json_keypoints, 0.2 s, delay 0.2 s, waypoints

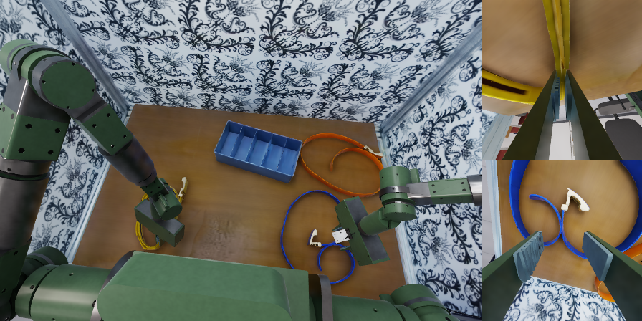R 186 -325 123, -4 -2 -100, 95 31 -4, 50. L 133 244 28, -37 17 -92, -43 -90 1, 6. Camera 65 -34 829, 44 4 -90, 10 -99 0
{"right": {"points": [190.1, -323.3, 242.9, 152.1, -336.2, 124.4, 218.9, -314.3, 121.5]}, "left": {"points": [176.8, 223.3, 137.6, 127.3, 231.9, 27.9, 138.5, 255.3, 27.7]}}

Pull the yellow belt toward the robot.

{"right": {"points": [187.5, -322.1, 240.3, 148.8, -335.4, 122.3, 215.0, -314.1, 118.7]}, "left": {"points": [175.0, 224.0, 137.7, 127.3, 235.8, 27.7, 136.0, 253.8, 27.7]}}
